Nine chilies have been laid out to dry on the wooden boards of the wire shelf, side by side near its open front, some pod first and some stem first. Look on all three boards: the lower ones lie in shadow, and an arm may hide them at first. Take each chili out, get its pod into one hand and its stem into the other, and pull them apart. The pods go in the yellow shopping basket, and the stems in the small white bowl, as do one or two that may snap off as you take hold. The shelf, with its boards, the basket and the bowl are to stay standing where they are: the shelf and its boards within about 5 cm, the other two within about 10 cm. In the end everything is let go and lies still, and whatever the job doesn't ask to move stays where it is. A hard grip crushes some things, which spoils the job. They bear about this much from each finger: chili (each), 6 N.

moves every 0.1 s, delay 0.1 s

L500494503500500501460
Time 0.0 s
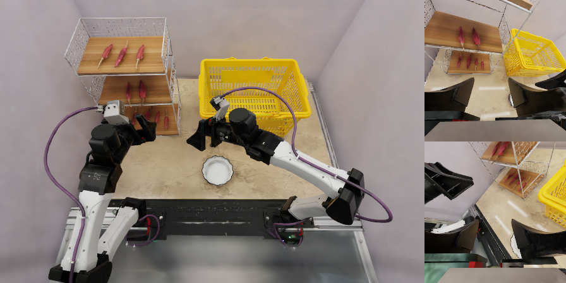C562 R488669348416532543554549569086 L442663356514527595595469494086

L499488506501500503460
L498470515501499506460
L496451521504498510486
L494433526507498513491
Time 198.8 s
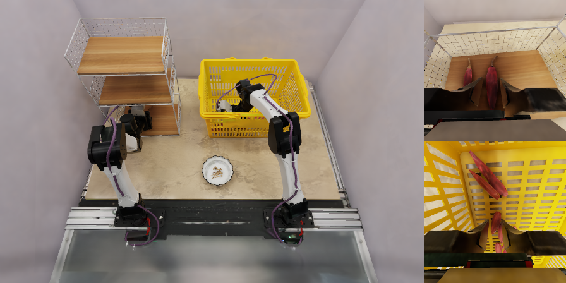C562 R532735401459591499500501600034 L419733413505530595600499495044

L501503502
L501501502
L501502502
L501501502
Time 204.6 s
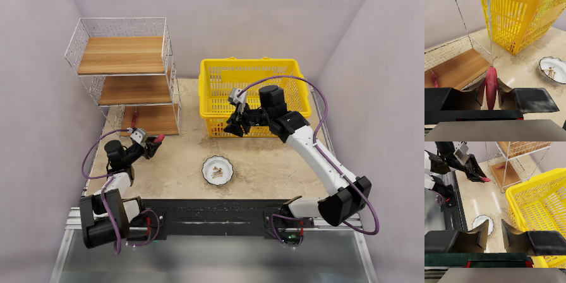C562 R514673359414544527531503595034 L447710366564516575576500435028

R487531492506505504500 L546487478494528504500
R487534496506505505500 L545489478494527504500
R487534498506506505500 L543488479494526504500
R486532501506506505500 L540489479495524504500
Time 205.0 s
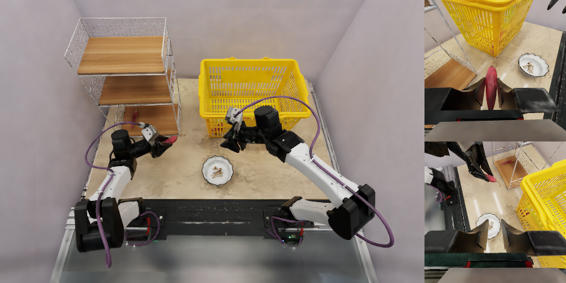C562 R512685350414543526531504595034 L461704362581521554555500417028

R485527503506505506500 L536492479494522504500
R487518507507505506500 L528494481495518503500
R486512510507505505500 L523494483496515503500
R485507512507505505500 L518495485497513502500
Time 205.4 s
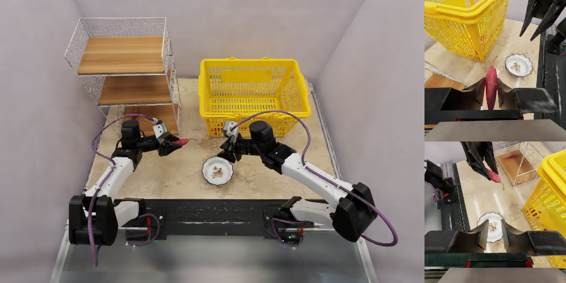C562 R509696346413541527531504595034 L471701358590525536537499407028

R484506512506505504500 L517494486498512502500
R487509512504505503500 L514493488498510502500
R489513511503505501500 L512494489498509501500
R491512511502505501500 L510494491499508501500
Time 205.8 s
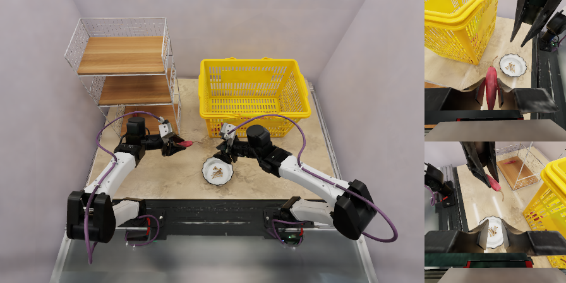C562 R505696346412537529532502595034 L476700355592528527528499404028

R490510512502504500500 L509495491499507501500
R490508513502504500500 L510494491499508500500
R489507514502504500500 L510493491499508500500
R490504513503504500500 L508493493499507500500
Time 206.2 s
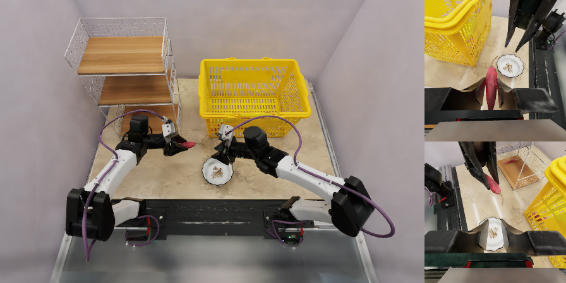C562 R503698346412537529532502595034 L478699354593529522524498403028

R492501513503504501500 L506495493499505500500
R493498513503504501500 L504495493500504499500
R494498513504504502500 L503496494500503499500
R494498513504503502500 L502496494500503499500
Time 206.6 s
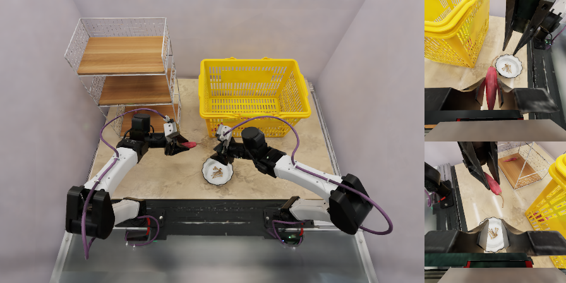C562 R503700346412538529533503594034 L480698354593530520521498402028

R494498513504503502500 L502496494500503499500
R495499511503503501500 L502496495500503499500
R497497508502502501500 L502496496
R498495504 L501495498
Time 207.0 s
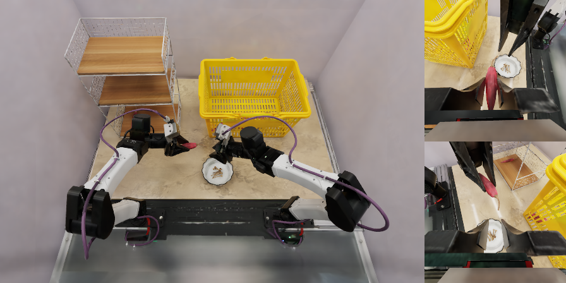C562 R502700348413537532535501594034 L480698353594530518520497402028

R498494502 L501497499
R499497501 L500498500
hold
hold
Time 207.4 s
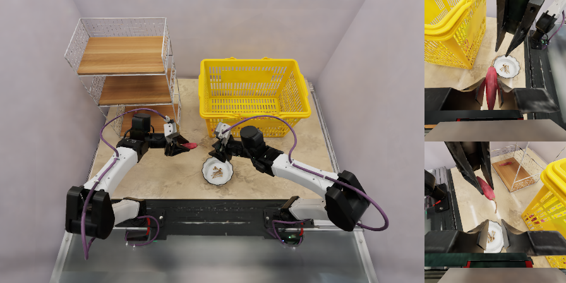C562 R501699349413535533536500593034 L480698352594529517518497402028

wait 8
R498499501499497498500
R497497504499495497500
R495495506499492496500
R496496507499491496500
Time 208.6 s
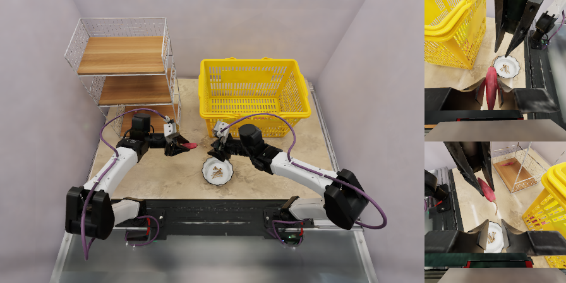C562 R499697350412536531533501594034 L480697352594529517518498402028

R493501506499493496500
R490506503499495497500
R488508500500496497500
R492506499500497498500
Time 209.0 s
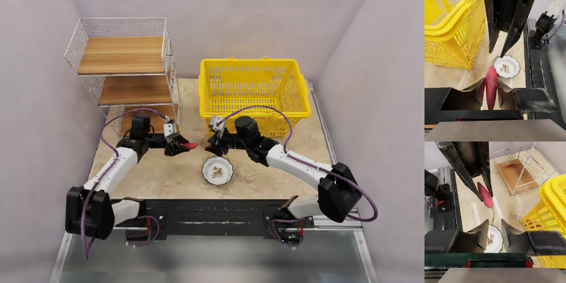C562 R497696353411538526529502596034 L480697352594529517518498402028

R491502499
R492500500
R491500500
R490501501
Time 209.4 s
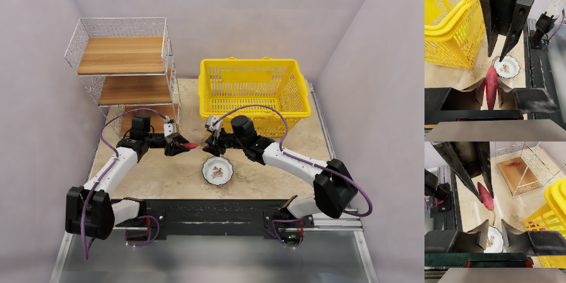C562 R494698353411540524527503596034 L480697352594529517518498402028

R490500502
R490499503
R493499503503501500500
R496497504503501500500
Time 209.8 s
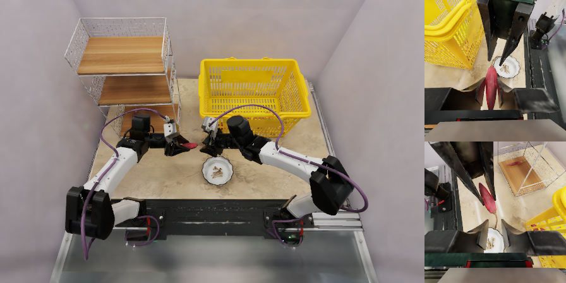C562 R491699353411541522526503597034 L480697352594529517518498402028

R498496504503502501500
R499496504503501501500
R499497503
R499498503
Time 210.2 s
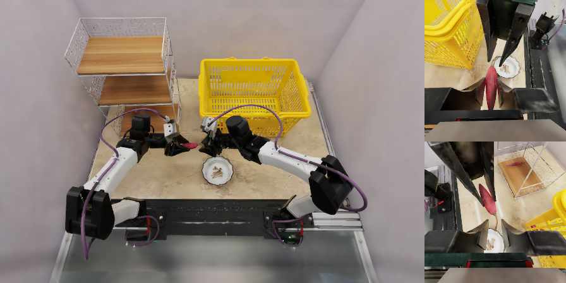C562 R491699353411541523526502597034 L480697352594529517518498402028

R499498503
R500499502
hold
hold
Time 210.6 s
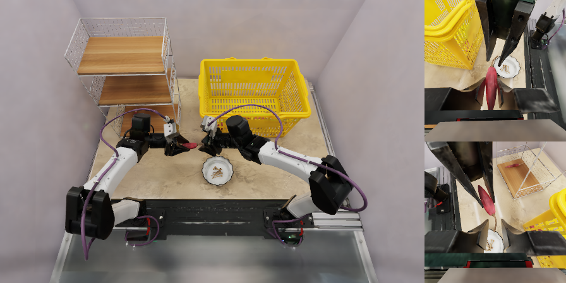C562 R490698354411539524527501596034 L480697352594529517518498402028

hold
hold
hold
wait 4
R500501499499500500473
